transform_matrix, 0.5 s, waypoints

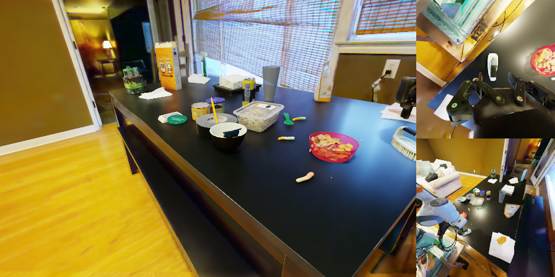R 212 -231 107, 1 -1 -100, 73 69 0, 74. Camera 154 506 322, 73 -53 -44, -61 -79 -6
matrix: -0.687 0.726 0.005 0.212 0.726 0.687 -0.009 -0.231 -0.010 -0.002 -1.000 0.107; gripper: 0.074

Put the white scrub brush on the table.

matrix: -0.712 0.702 0.003 0.213 0.702 0.712 0.002 -0.230 -0.001 0.003 -1.000 0.057; gripper: 0.050
